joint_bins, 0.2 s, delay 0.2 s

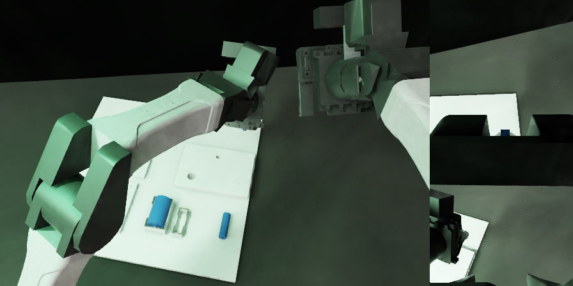R joints 0 72 71 -43 -1 1, 330 -248 215, 72 1 -69, 0 -100 -2, 70. L joints -46 130 110 -26 -18 -19, 428 -140 88, 68 -27 -68, -35 -94 2, 10. Camera -121 -8 717, 62 -8 -78, -13 -99 0

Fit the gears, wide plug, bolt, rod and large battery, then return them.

128 128 128 128 128 128 239 128 130 124 134 127 127 0
